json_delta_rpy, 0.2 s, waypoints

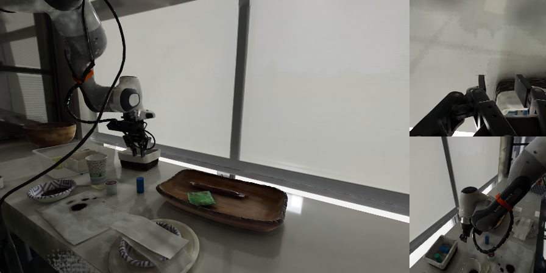R 621 237 118, 14 5 -99, -18 98 2, 41. Camera 1 -468 407, 85 49 -21, 50 -86 3

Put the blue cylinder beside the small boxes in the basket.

{"arm": {"position": {"x": -40.2, "y": -40.9, "z": 4.6}, "rotation": {"roll": -0.5, "pitch": -2.1, "yaw": 0.9}}}
